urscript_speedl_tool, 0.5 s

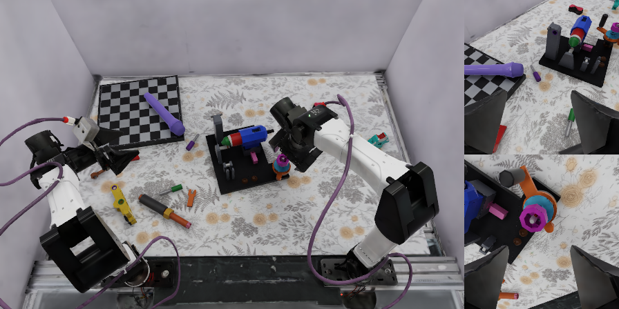R 145 808 476, 10 92 37, 72 19 -67, 73. L -301 727 478, 75 9 65, 66 -1 -75, 79. Camera 963, -2 86 51, 100 2 0

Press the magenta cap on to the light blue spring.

speedl(in_tool([-0.037, 0.023, 0.043, 0.46, 0.46, -0.79]), a=5) # right
rq_move(22) # right
speedl(in_tool([0.000, 0.000, 0.000, 0.00, 0.00, 0.00]), a=5) # left
rq_move(37) # left
